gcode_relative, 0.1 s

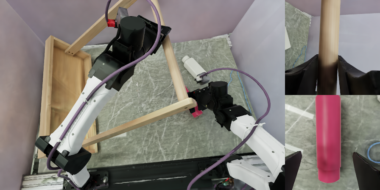R 315 -233 98, 66 24 -71, 34 -94 0, 86. L 439 -63 423, 83 -50 -27, 8 -37 93, 29. Camera 46 33 833, 40 -2 -92, -8 -100 -2

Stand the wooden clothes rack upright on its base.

T2 G91 G1 X0.1 Y1.8 Z16.3 A-3.7 B-0.3 C0.3 S0.0
